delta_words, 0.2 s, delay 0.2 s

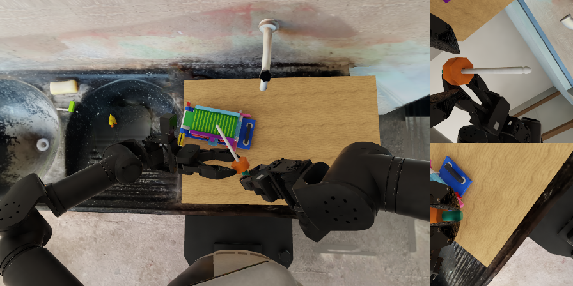R 27 704 -4, -37 93 7, -77 -26 -58, 15. L -3 702 23, 97 -19 -14, -24 -80 -55, 57. Camera 890, -9 99 12, 100 9 0

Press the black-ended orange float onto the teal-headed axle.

R near 1 tipaway 0 close 15 L left 10 down 1 away 3 tipaway 0 open 3
